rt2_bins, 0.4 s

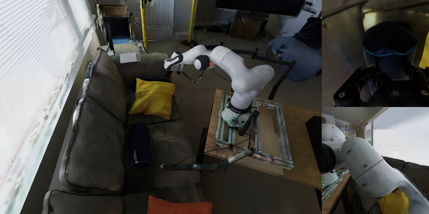R 655 -467 344, 33 -3 -94, -32 93 -15, 50. Camera 225 790 1360, 24 -62 -75, -93 -36 0

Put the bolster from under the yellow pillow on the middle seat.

0 125 132 117 128 129 128 111
